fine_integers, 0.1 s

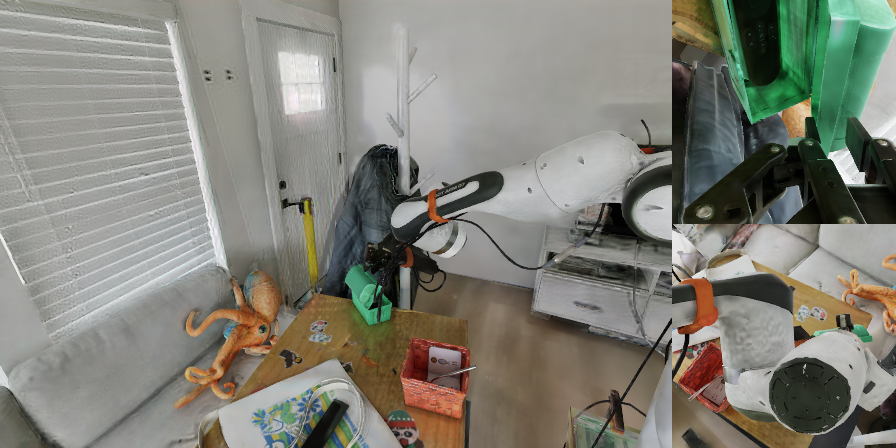R 654 -200 146, 64 4 -77, 56 65 50, 27. Camera 281 572 635, 49 -79 -37, -86 -51 -6
65402,-20045,14590,10203,22699,4168,2651

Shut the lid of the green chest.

63612,-22016,14133,10152,22870,3581,2635
